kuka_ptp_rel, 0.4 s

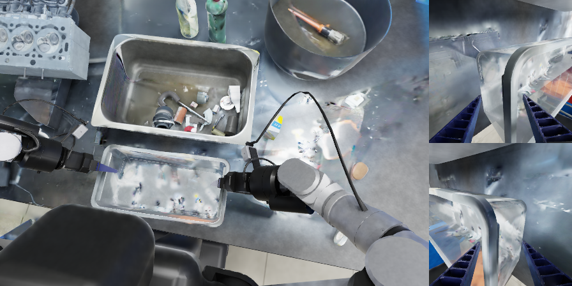R joints 42 -134 -19 -126 10 -31 68, 246 -169 86, 1 63 -78, 7 -77 -63, 67. L joints 96 112 77 -130 136 38 84, 231 190 84, 5 -63 -77, 0 -77 63, 68. Camera 182 -169 874, 24 6 -97, 17 -98 -2

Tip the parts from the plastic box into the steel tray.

R: PTP_REL {A1 -5.26, A2 1.39, A3 3.50, A4 -0.15, A5 1.52, A6 -2.46, A7 1.98}
R: GRIP(68.4)
L: PTP_REL {A1 -1.05, A2 -1.85, A3 0.96, A4 -0.05, A5 0.93, A6 2.45, A7 -0.11}
